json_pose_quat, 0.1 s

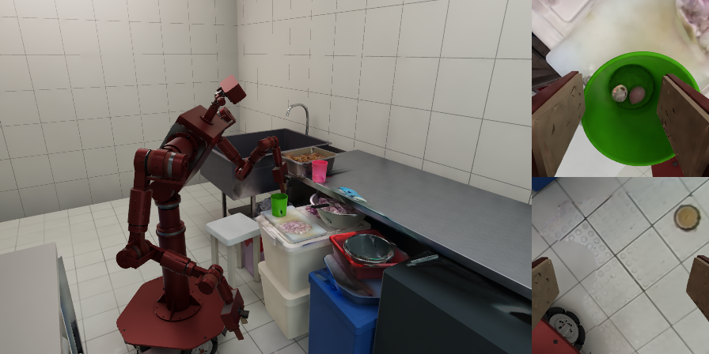R 429 -398 -139, 33 2 -94, 0 -100 -3, 74. L 539 351 166, 20 -2 -98, -19 -98 -2, 39. Base. Head 32 58. Camera 652 -1479 908, -11 93 -34, 99 12 0
{"right": {"position": [0.429, -0.398, -0.139], "rotation": [0.013, -0.986, 0.004, -0.168], "gripper": 0.074}, "left": {"position": [0.539, 0.351, 0.166], "rotation": [0.002, 0.990, -0.098, 0.102], "gripper": 0.039}, "base": [0.000, 0.000, 0.000], "head": [0.557, 1.011]}

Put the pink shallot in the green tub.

{"right": {"rotation": [0.013, -0.986, 0.003, -0.168]}, "left": {"position": [0.567, 0.362, 0.163], "rotation": [0.008, 0.989, -0.006, 0.147], "gripper": 0.032}, "head": [0.555, 1.011]}
